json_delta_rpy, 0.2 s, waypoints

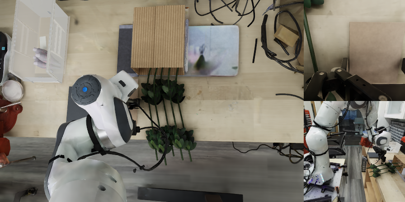R 554 216 8, -1 -1 -100, 0 100 -1, 86. Camera 469 -8 865, 12 15 -98, 2 -99 -15

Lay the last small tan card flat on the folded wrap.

{"arm": {"position": {"x": 6.1, "y": 0.9, "z": -5.6}, "rotation": {"roll": 0.2, "pitch": -0.6, "yaw": 0.0}, "grip": 0.97}}
